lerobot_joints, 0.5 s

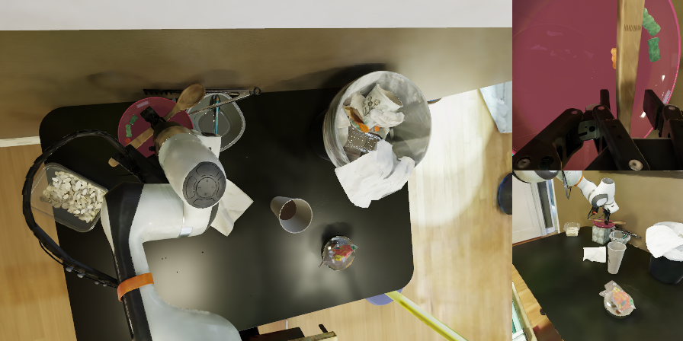R joints 20 62 -11 -62 37 147 41, 850 223 155, 39 31 -87, 68 53 50, 38. Camera 760 121 840, -6 -20 -98, -5 -98 21
{"j1.pos": 19.7, "j2.pos": 61.9, "j3.pos": -10.7, "j4.pos": -62.1, "j5.pos": 37.0, "j6.pos": 146.9, "j7.pos": 41.0, "grip.pos": 43}

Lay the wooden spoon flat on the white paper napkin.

{"j1.pos": 19.7, "j2.pos": 61.4, "j3.pos": -10.7, "j4.pos": -63.0, "j5.pos": 37.1, "j6.pos": 147.2, "j7.pos": 40.8, "grip.pos": 0}
